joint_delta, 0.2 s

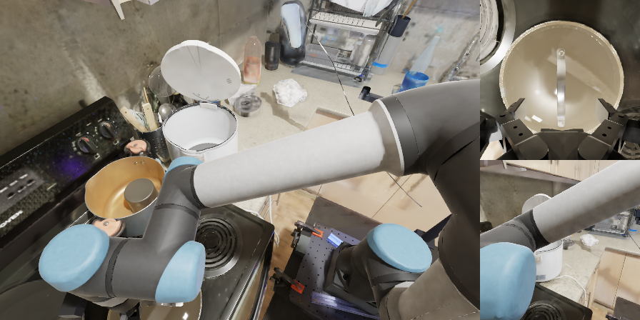R joints -156 -75 102 -118 -90 -7, 454 356 304, 0 0 -100, 52 -85 0, 85. Camera 222 343 885, 32 -58 -75, -88 -48 0

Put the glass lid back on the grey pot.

R500524523454500500501
